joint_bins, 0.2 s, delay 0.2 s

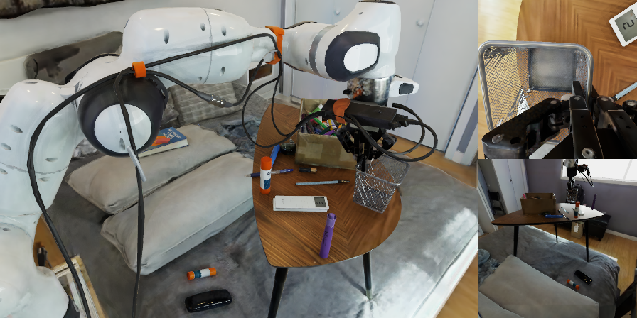R joints -12 35 -2 -65 -6 102 -27, 709 -199 118, 0 -14 -99, -27 95 -14, 4. Camera 131 -523 575, 47 66 -58, 81 -59 -2

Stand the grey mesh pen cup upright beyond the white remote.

127 129 129 124 130 133 126 0
